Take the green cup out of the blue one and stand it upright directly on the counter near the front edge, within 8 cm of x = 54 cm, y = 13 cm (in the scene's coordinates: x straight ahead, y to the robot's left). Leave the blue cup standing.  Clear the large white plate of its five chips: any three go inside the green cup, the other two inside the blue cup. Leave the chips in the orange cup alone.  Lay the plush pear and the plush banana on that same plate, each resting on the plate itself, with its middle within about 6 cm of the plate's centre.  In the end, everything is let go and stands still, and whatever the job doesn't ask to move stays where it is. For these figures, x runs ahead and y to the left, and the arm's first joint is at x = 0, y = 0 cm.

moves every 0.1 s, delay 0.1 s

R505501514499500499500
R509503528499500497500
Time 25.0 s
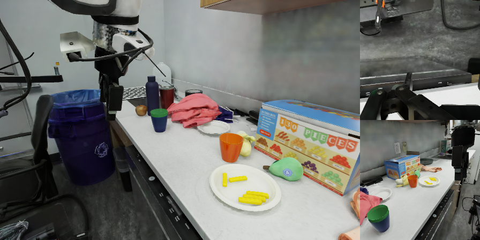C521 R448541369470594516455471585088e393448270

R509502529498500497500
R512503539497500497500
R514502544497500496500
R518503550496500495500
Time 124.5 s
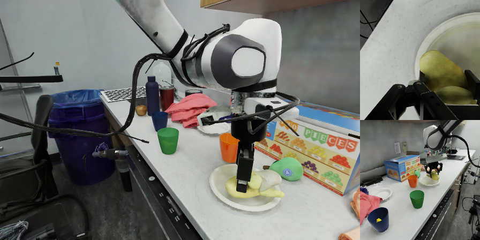C521 R536578339496599487535513593056e441455306

R497514501502505500490
R497513501502505500490
R497510501502505500490
R497507501502504501490
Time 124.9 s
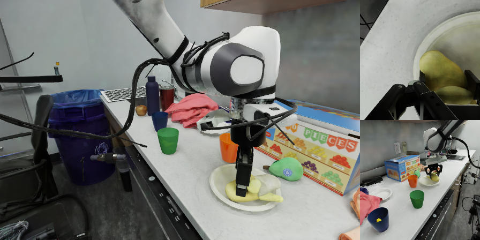C521 R536581339496599488536513592056e442456307

R497505501502504501490
R497504501502504501490
R497504501502504500490
R497504501502503500490
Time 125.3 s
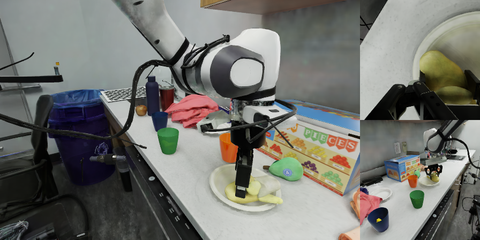C521 R536582339496599488537513592056e442456307

R497503501501503500490
R497503501
R498501502
R498500502
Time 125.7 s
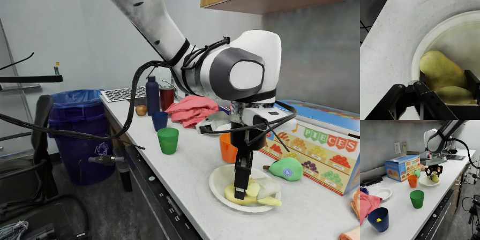C521 R535582338496599489539512591056e442456307

hold
hold
hold
hold
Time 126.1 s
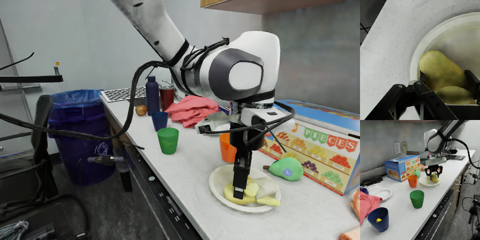C521 R535583339495599489540512591056e442456307

hold
R500499500500500500522
R500499500500500500522
R500499500500500500522
R500499500500500500515
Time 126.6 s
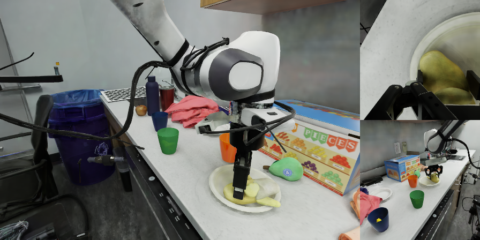C521 R535583339495599489540512591066e442456307

R501484501501499500507
R501470503
R515456509508497497500
R527447513514494496500
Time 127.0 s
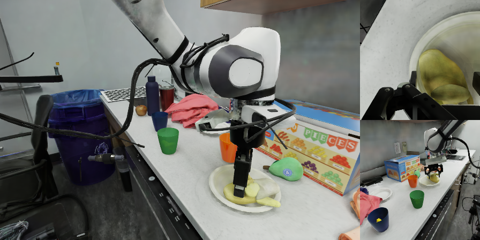C521 R536580340497599491540510591077e441455306

R537454515517492495500
R543466514517491495500
R545479514515491495500
R547490517515491495500
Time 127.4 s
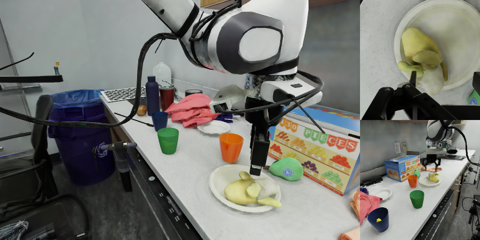C521 R545566343503600507536492593077e440454302

R551497520515491495500
R553502520514491496500
R555507520514491496500
R553510519513491496500
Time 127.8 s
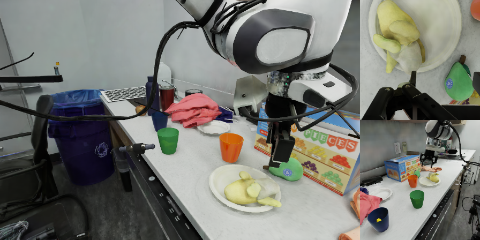C521 R557563347507597524530475592077e445456302

R548511518511492496500
R542511516509493497500
R533509514507494497500
R526511513506494498500
